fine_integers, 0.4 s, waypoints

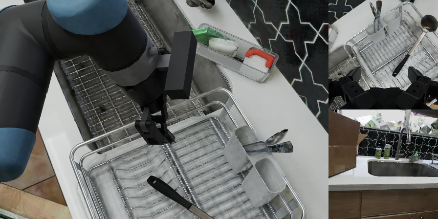R 571 -68 548, 34 -10 -94, -42 -90 -6, 85. Camera 472 -361 1126, 13 46 -88, 96 -28 0
57142,-6780,54826,29935,-6801,5614,8499

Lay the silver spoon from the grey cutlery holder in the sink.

73139,-9973,48154,28217,-2819,9364,8499
